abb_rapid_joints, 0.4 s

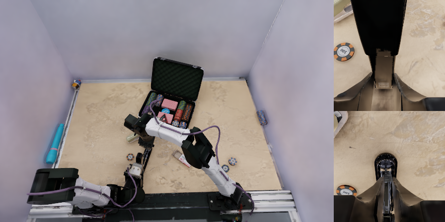R joints 56 134 117 -69 13 72, 266 75 43, 21 -8 -97, -28 -96 2, 11. L joints -88 75 6 24 -65 -42, 150 112 37, 91 -28 -30, -29 -96 0, 24. Camera -147 -5 1000, 55 -2 -83, -3 -100 1
T_ROB_R: MoveAbsJ [55.7,134.4,116.9,-68.5,13.5,71.5], vmax, fine, tool0;
T_ROB_R: g_MoveTo 11.3;
T_ROB_L: MoveAbsJ [-88.3,74.5,6.1,23.7,-65.4,-41.7], vmax, fine, tool0;
T_ROB_L: g_MoveTo 23.6;

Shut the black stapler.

T_ROB_R: MoveAbsJ [54.9,134.5,117.8,-68.6,13.4,70.8], vmax, fine, tool0;
T_ROB_R: g_MoveTo 4.5;
T_ROB_L: MoveAbsJ [-88.0,74.7,6.0,22.6,-64.7,-41.8], vmax, fine, tool0;
T_ROB_L: g_MoveTo 0.0;
